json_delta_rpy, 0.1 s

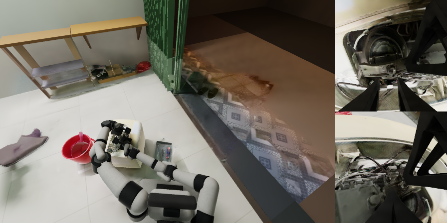R 435 425 333, 59 68 -44, 80 -40 46, 0. L 468 439 357, -1 1 -100, -99 13 1, 23. Camera -55 24 1347, 63 3 -78, 7 -100 2

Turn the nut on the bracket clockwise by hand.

{"right": {"position": {"x": -0.1, "y": -0.5, "z": 3.9}}, "left": {"position": {"x": 1.2, "y": 4.6, "z": 10.5}, "rotation": {"roll": -0.1, "pitch": 0.2, "yaw": 1.8}, "grip": 0.26}}
